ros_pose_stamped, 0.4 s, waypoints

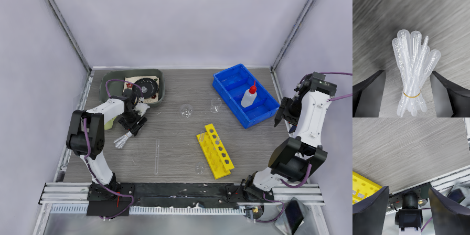R 229 -427 207, 14 -7 -99, -46 -89 0, 54. L 309 253 19, 12 -7 -99, -63 -78 -2, 59. Camera -171 -10 951, 51 3 -86, 1 -100 -2
right_pose: {position: {x: 0.2291, y: -0.4272, z: 0.2069}, orientation: {x: 0.968, y: -0.239, z: 0.078, w: 0.018}}
right_gripper: {position: 0.0542}
left_pose: {position: {x: 0.3087, y: 0.2531, z: 0.0189}, orientation: {x: 0.940, y: -0.334, z: 0.069, w: 0.015}}
left_gripper: {position: 0.0594}

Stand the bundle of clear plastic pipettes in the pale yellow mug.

right_pose: {position: {x: 0.2289, y: -0.4271, z: 0.2069}, orientation: {x: 0.968, y: -0.239, z: 0.078, w: 0.018}}
right_gripper: {position: 0.0543}
left_pose: {position: {x: 0.3059, y: 0.2498, z: 0.0055}, orientation: {x: 0.939, y: -0.338, z: 0.054, w: 0.016}}
left_gripper: {position: 0.0182}
